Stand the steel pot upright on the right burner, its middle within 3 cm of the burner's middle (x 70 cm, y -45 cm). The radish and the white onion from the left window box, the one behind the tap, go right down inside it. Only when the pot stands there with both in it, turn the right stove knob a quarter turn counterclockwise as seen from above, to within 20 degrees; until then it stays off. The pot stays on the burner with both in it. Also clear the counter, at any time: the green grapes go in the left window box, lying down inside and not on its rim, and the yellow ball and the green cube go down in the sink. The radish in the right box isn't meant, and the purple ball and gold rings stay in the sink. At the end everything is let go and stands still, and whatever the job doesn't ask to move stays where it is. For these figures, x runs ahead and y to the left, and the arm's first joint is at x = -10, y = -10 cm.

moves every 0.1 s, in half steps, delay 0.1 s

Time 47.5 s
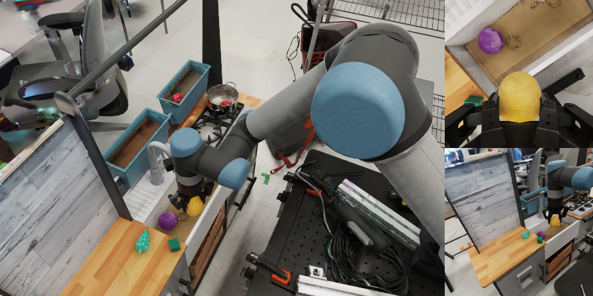C551 R482726382499600499588501547042

R567518637500508504490
R567524637500508504490
R553532636499508502490
R540538636499506502490
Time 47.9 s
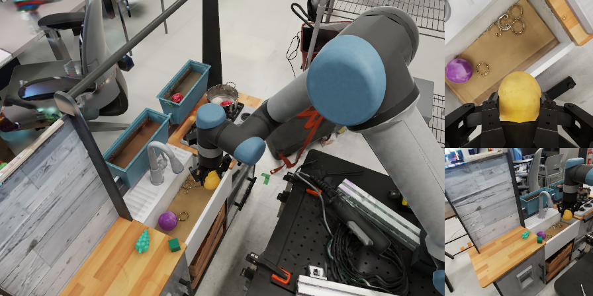C551 R494730408497600500590503543042

R493540604498502499490
R457540572497498498490
R430548527496494495490
R430556502498494496490
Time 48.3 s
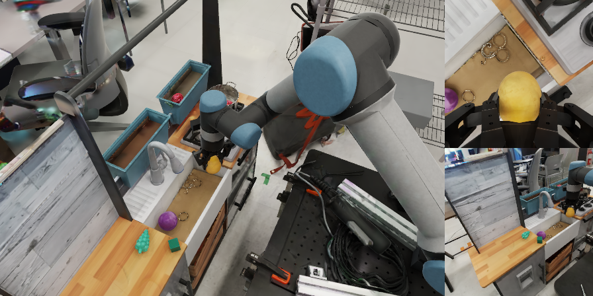C551 R489737423498600498590503543042

R454576488
R478592490
R497596494
R499588495
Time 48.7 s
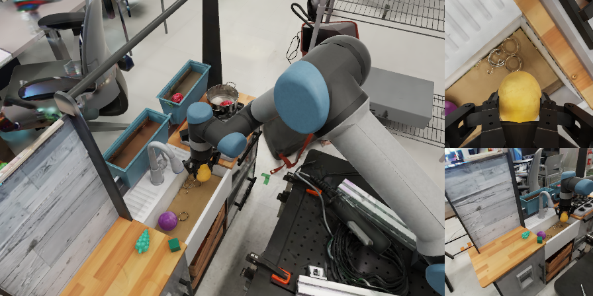C551 R483752422499600498590502544042

R498568496
R499556495
R498538496
R499532497
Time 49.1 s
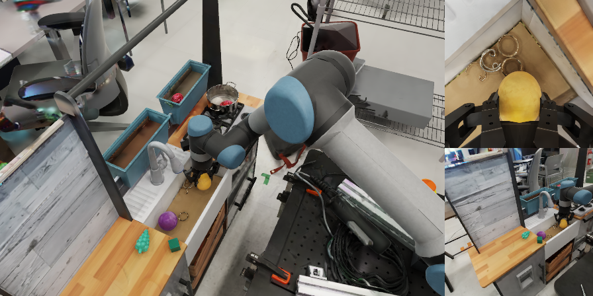C551 R483762421499600498590502544042

R499518497
R499510497
R499502497498498499523
R499502497498498499523
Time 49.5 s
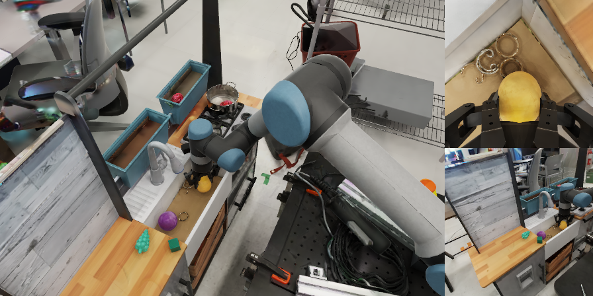C551 R483764421499600498590502544042

R499502497500498500523
R501502498500500500515
hold
hold
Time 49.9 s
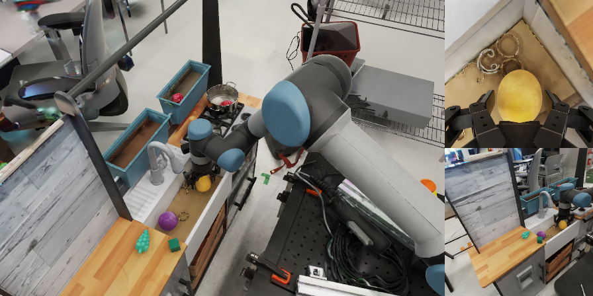C551 R483764421499600497589502545065

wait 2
R500486500
R500472500
R501448503
R500434504
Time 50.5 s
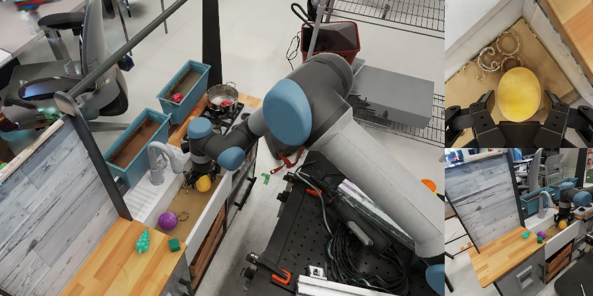C551 R483761421499600497589502545065

R500410504
R500396504
R515392511501494503500
R530398517502490504500
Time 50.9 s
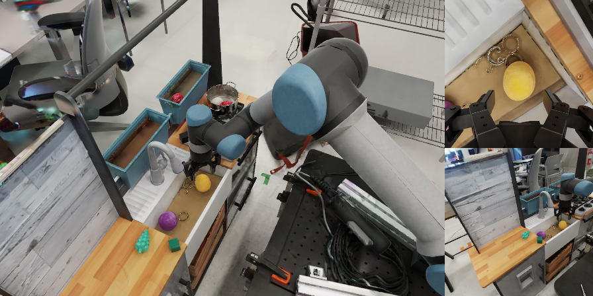C551 R483745421499600497589502546065

R555420513506478506492
R569438507507468508492
R554456471506450506493
R526460441505442503500
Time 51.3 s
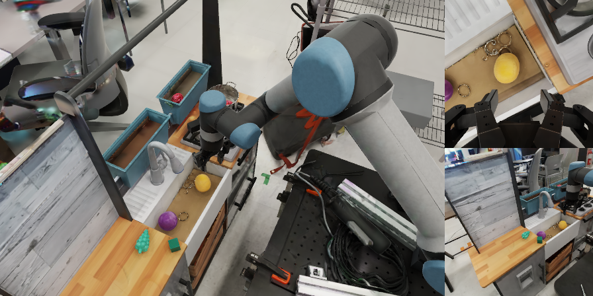C551 R495734421496600499579504562057

R491468407504438500500
R475474398504440500500
R455480389503442499500
R451484389501444498500
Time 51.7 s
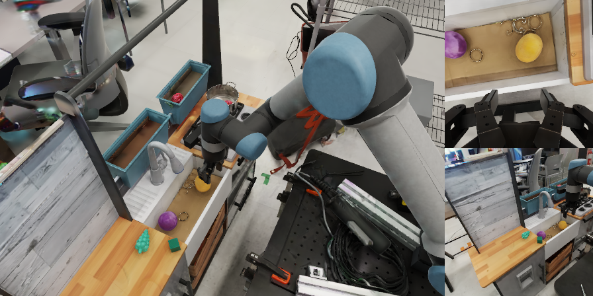C551 R491730403497600500549502587057

R445486386501446498500
R444486388501446498500
R441484390503446499500
R440484392501446498500
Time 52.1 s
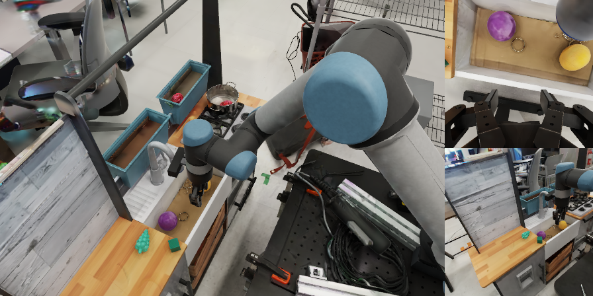C551 R482729383499600499517501598057

R437488393501446498500
R438492391501446498500
R440494399503450499500
R443494406503452499500
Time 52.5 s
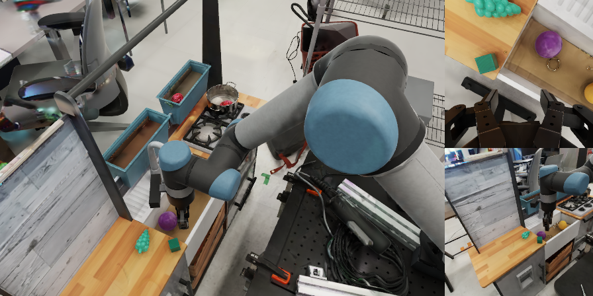C551 R471728363500600499484501599057

R457496434501466498500
R472498456500476500500
R489498482500490500500
R496498491
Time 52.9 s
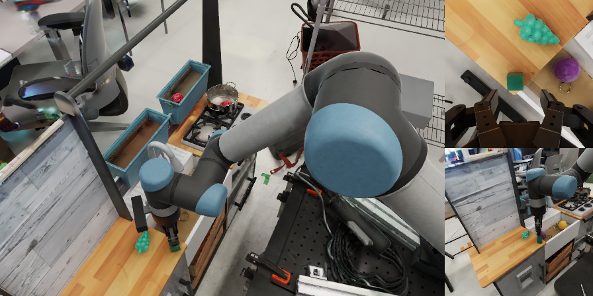C551 R465727354500600500467500594057

hold
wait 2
R499514497500500500491
R501528498500500500491
R504554498500500500493
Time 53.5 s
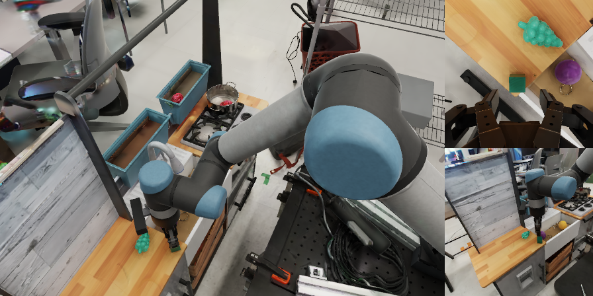C551 R465729353500600500467500594048

R505566499
R505564499
R503548499
R500532500
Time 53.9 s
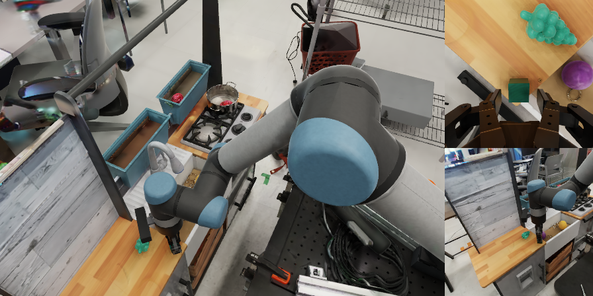C551 R466740353500600500467500594048

R499526502
R499514502500500500460
R500508500500500500460
R500502500500500500460
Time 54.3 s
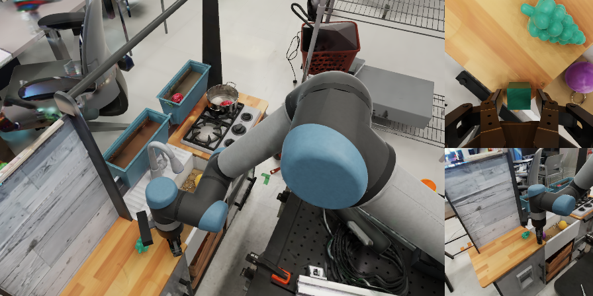C551 R466743353500600500467500594030

R500502500500500500469
R500498500500500500473
R500498500500500500473
R500500500500500500473
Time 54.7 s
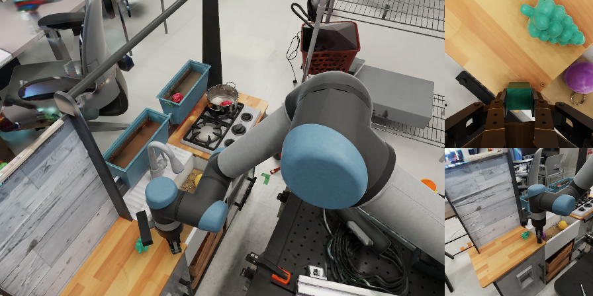C551 R466743353500600500466500594027

R500500500
hold
hold
hold
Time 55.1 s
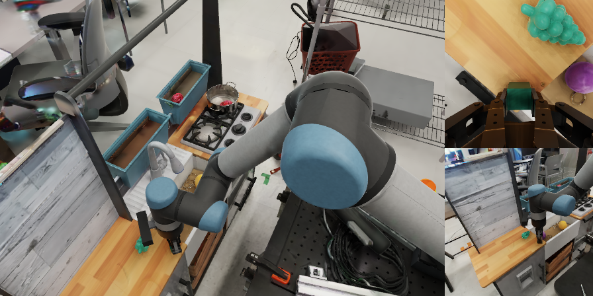C551 R466743353500600500466500594027

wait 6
R500484500
R500468500
R500440500
R500422500
R503422515500512500490
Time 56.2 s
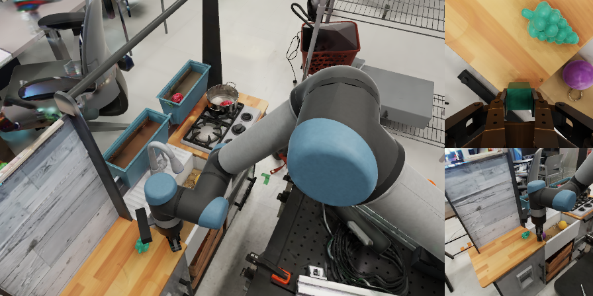C551 R466735353501600500466500594027

R505434528500522500490
R512474555501546498490
R516506573501562498490
R512542592499566497490
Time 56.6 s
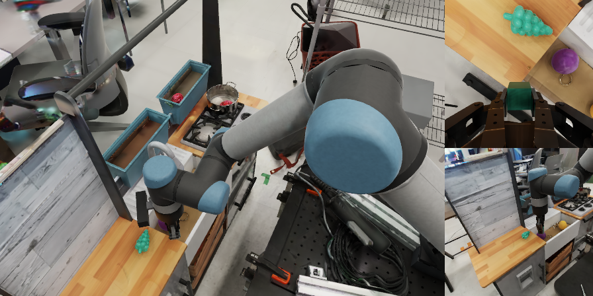C551 R468729361502600500490500599027

R504558599499556497490
R498566589498536496490
R496566576499522495490
R499578543499508497490
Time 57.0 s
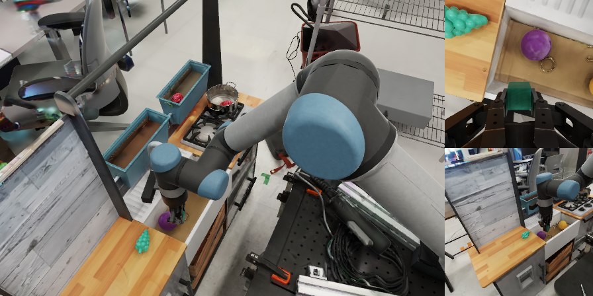C551 R468739376504600498516501599027

R500592521
R504594505
R502586504
R502568504
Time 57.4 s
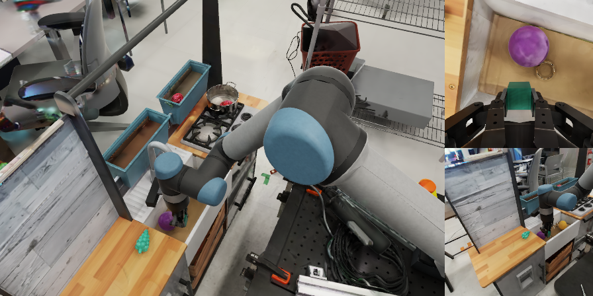C551 R469755378504600498518501598027

R501556503
R500538504
R500532504
R500516504
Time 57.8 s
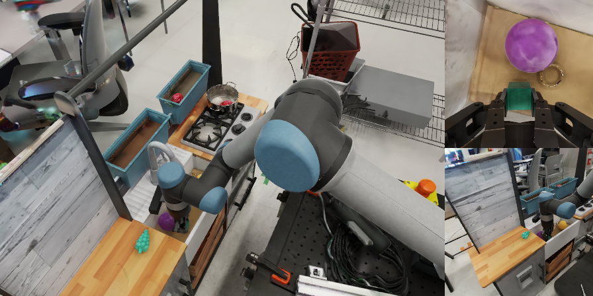C551 R469763378504600498518501598027

R498508503
R498502503500500500514
R498502503500500500512
R501502503500500500512
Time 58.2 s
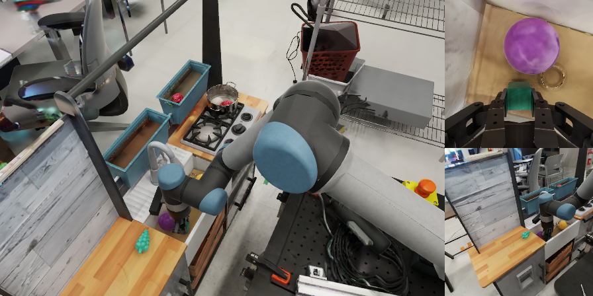C551 R469764378504600498518501598034

R501502503500500500505
hold
hold
hold
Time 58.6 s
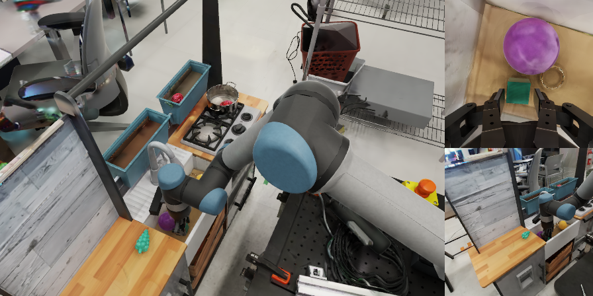C551 R469764378504600498518501598039

hold
R499486502
R499472502
R497450501
R497438501
R495416501
R495404501
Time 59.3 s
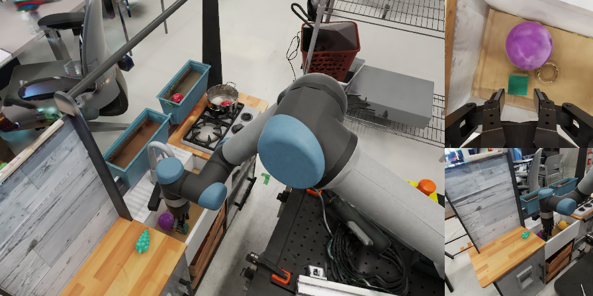C551 R469755378505600498518501598039

R492396491501504503500
R491400479502506504500
R485424445504518509527
R483448421506528513527
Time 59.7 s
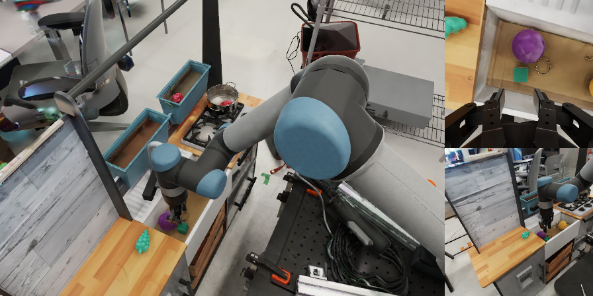C551 R468738375503600499522500598042

R473464411505550515525
R463464419504564514513
R455468449501580507500
R453472473498584503500
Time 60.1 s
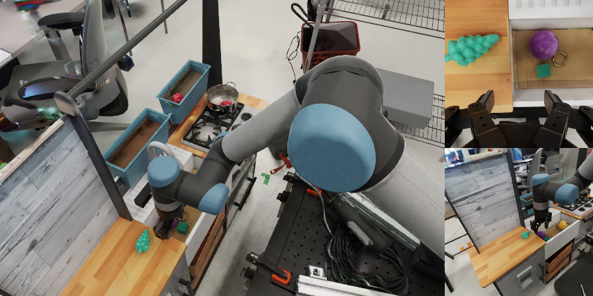C551 R462734361495600502556501583066

R448472491497588501500
R447476488495586501500
R442476481496586502500
R440478475495584504500
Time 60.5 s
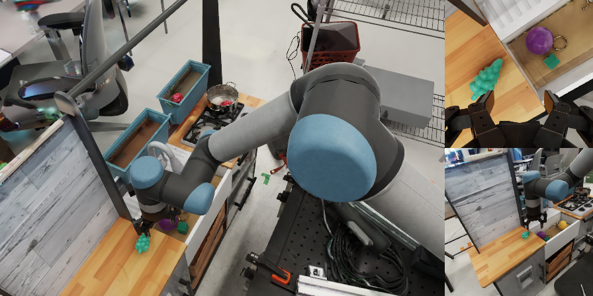C551 R453729360496600502591503541066

R443478470498578503500
R449480469497570505500
R462486474498548503500
R472490480498532503500
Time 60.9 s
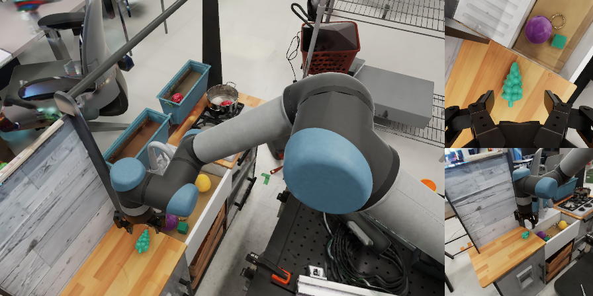C551 R443726355494600503600506496066

R488496489500512500500
R496498491
R500500496
R500500496
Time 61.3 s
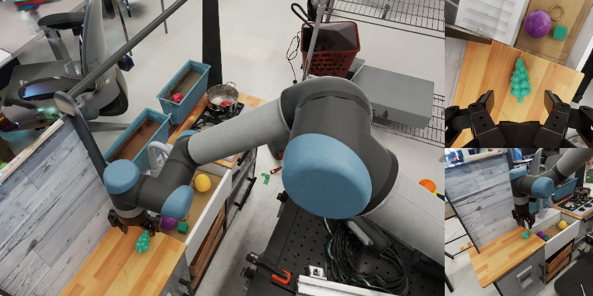C551 R442725354494600503599506491066

R500500496
R500500496
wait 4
R501516498500500500491
R501530498500500500491
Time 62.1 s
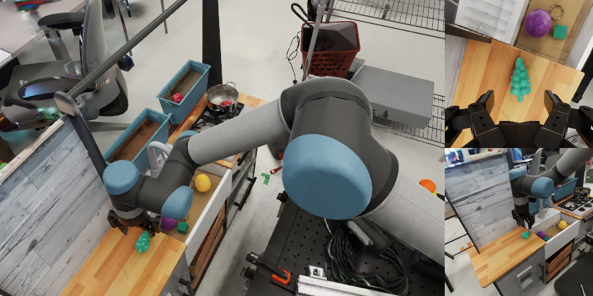C551 R442725354494600503599506491065

R501554498500502500493
R499566497
R498562499
R497548501
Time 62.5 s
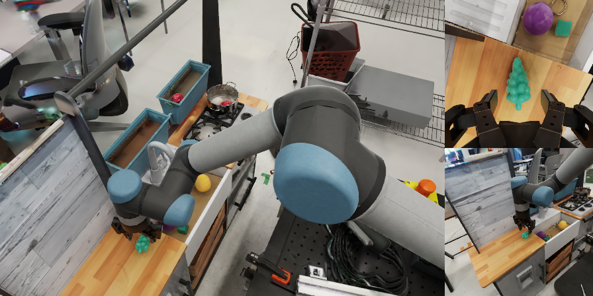C551 R442736353494600503599506490058

R496532502
R496526502
R496514502500498500460
R496506502500498500460
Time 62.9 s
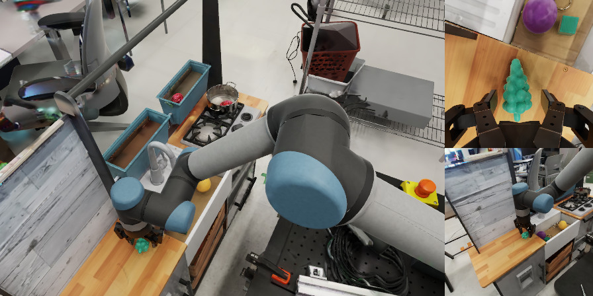C551 R442741353494600503599506491055

R496500502502498501460
R496500502501500503460
R499500502499500502462
R499500502500500500462
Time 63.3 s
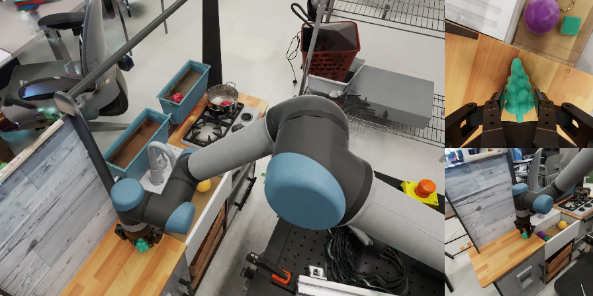C551 R441741353493600503599507491038

R501500503500500500462
hold
hold
hold
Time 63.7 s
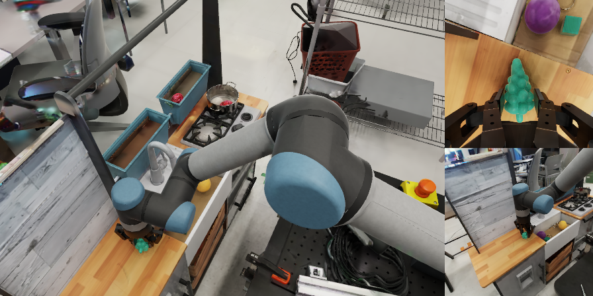C551 R441741353493600503599507491038

hold
R502484501
R503468499
R504440498
R503422499
R510398515501502510490
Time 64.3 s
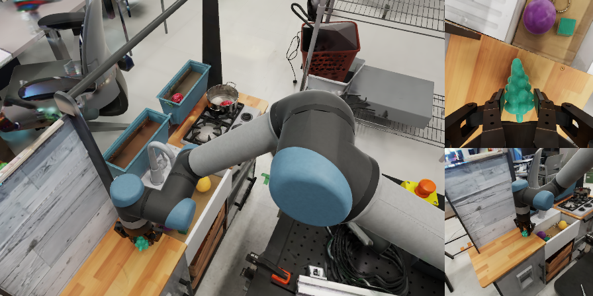C551 R442734353494600503599506491038

R516384532503504518490
R519378564503508527490
R516380585503512532490
R505388604502514533490
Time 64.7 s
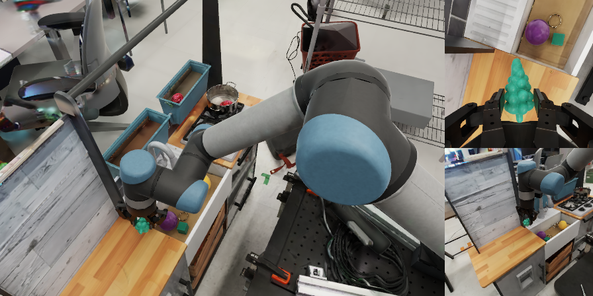C551 R446714362481598504597520487038

R495392610501516531490
R474402619498516524490
R465410623495516520490
R447432629494514515490
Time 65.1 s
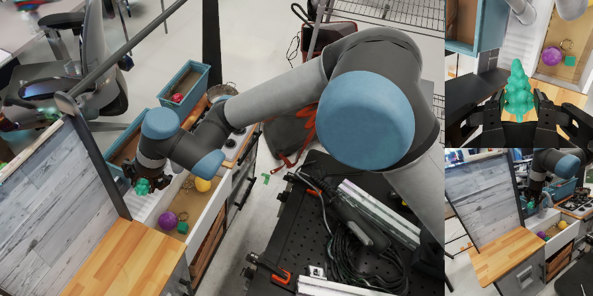C551 R443697383466594506591535478038

R438450633494510515490
R427484624493504512490
R427508612494498510490
R442522577495496504490
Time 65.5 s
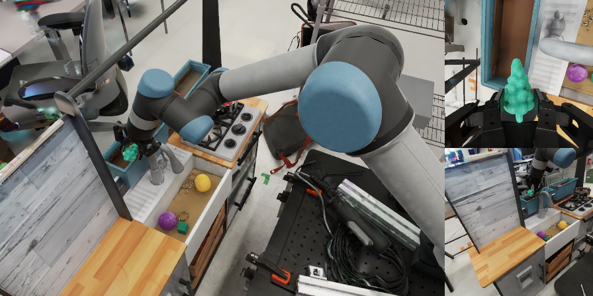C551 R431693405459591503587540473038

R460518553496496502490
R484510521
R492504509
hold
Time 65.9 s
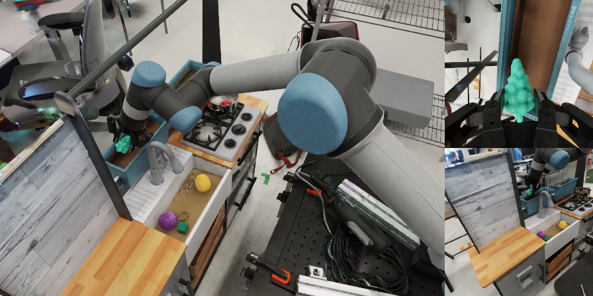C551 R426696411458591501587541474038

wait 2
R492510502495498501490
R486520501488498500490
R480534502482496499490
R479538500480496495490
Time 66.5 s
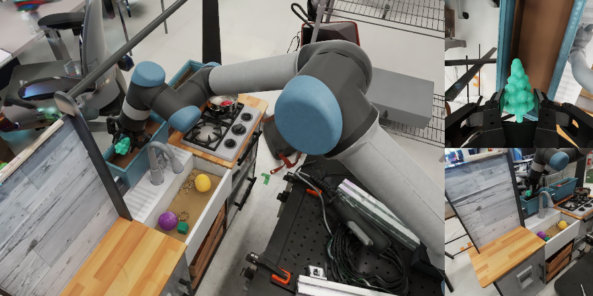C551 R424698411458591495588539472038

R486532501483496493490
R491522500487498490490
R497516501493498489490
R500514500495498488490
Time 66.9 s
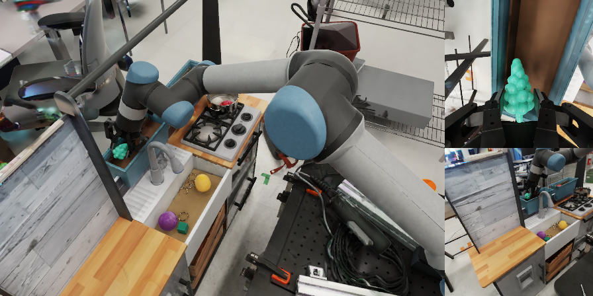C551 R422703411463592486590532471038

R502508501498498492490
hold
R498502499500500500514
R498502499500500500508
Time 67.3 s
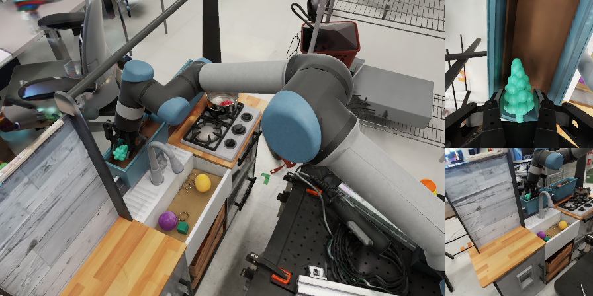C551 R422704411467593485592528471038

R498502499500500500508
hold
hold
hold
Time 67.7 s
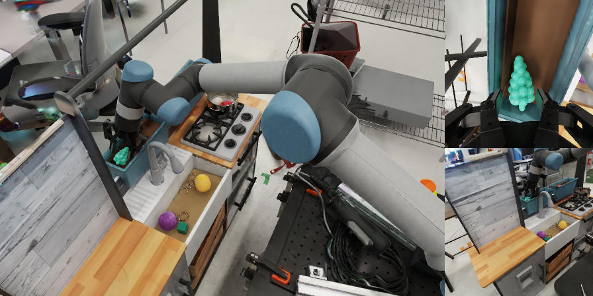C551 R422704411467593485592528471046

hold
hold
R502492501504500509500
R501482503509502517500
R512456500521506516500
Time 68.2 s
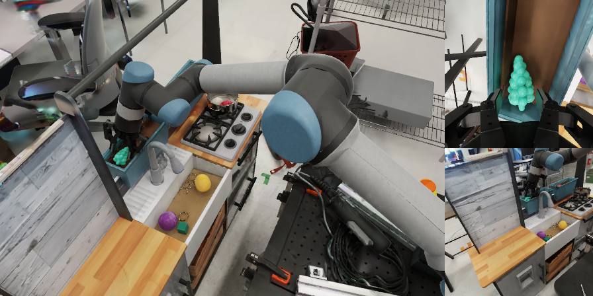C551 R422704411463592487590533472046

R519434499528508511500
R503416470523514504500
R482410443513518501500
R488408429505520499539
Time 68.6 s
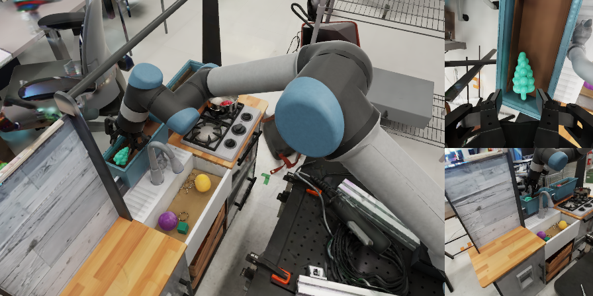C551 R423693406459591502587540470046

R512410435508516498539
R568426465510504499536
R607440490513494498524
R635458513514488496512
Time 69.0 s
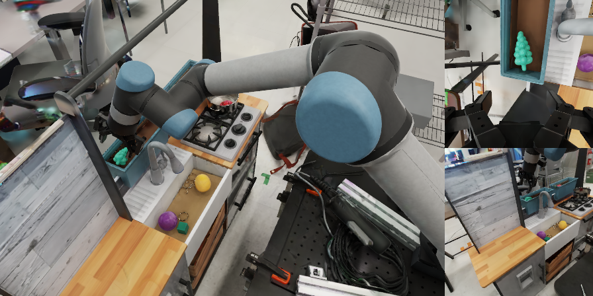C551 R432681398461592509586540468084

R631462521516488496500
R597474520516494496500
R565480516516496496500
R526488508510500499500
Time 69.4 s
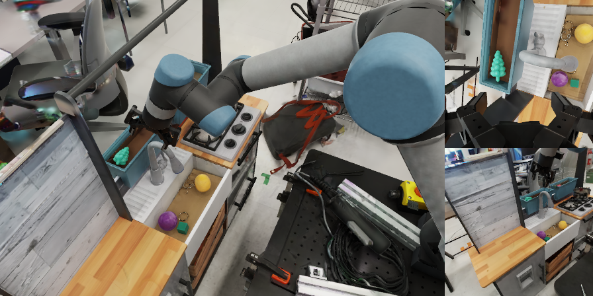C551 R451678401463592515589539476084

R513490505
R501490503
R502490504
R501490503
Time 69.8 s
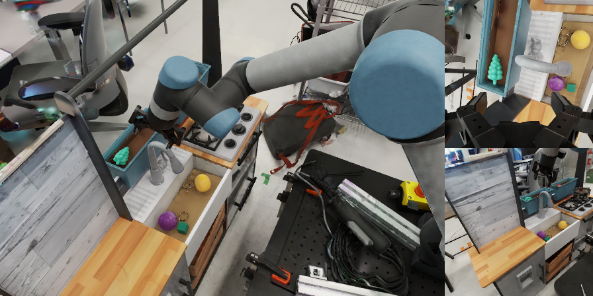C551 R452678401463592517589540477084

R501490503
R501492503
R501494503
hold
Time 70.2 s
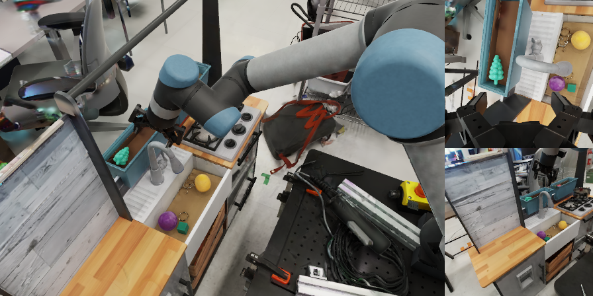C551 R452676401463591517589540477084

hold
hold
hold
hold
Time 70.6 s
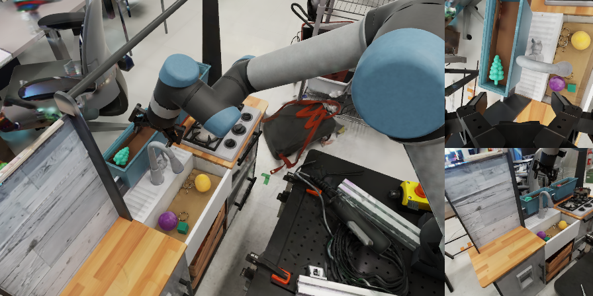C551 R452676401463591517589540477084

hold
hold
hold
hold
